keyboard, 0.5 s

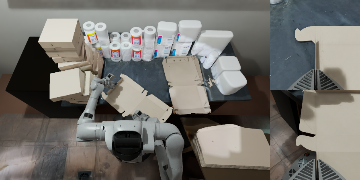R -9 1305 422, -46 78 42, 65 -3 76, 2. L -184 1314 755, 37 82 44, 76 1 -65, 2. Camera 1370, 0 89 46, 100 0 0

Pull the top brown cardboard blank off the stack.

R> r1 x2 L> d1 s1 x2
